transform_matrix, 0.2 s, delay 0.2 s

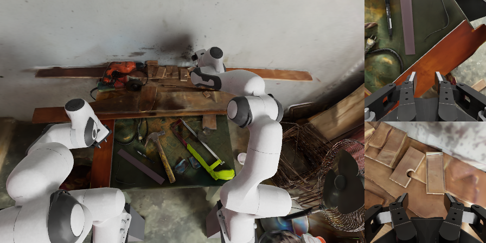R 809 -163 131, 40 20 -90, 44 -90 -1, 59. L 320 349 192, 1 0 -100, -78 63 0, 31. Camera -168 -15 1196, 51 -3 -86, -4 -100 2
right matrix: 0.805 0.440 0.397 0.809 0.392 -0.898 0.201 -0.163 0.445 -0.006 -0.896 0.131; gripper: 0.059
left matrix: -0.630 -0.777 0.008 0.320 -0.777 0.630 0.003 0.349 -0.008 -0.004 -1.000 0.192; gripper: 0.031

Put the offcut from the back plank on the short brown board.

right matrix: 0.799 0.460 0.388 0.833 0.403 -0.888 0.222 -0.165 0.447 -0.021 -0.895 0.133
left matrix: -0.629 -0.777 0.008 0.320 -0.777 0.630 0.003 0.349 -0.008 -0.005 -1.000 0.192
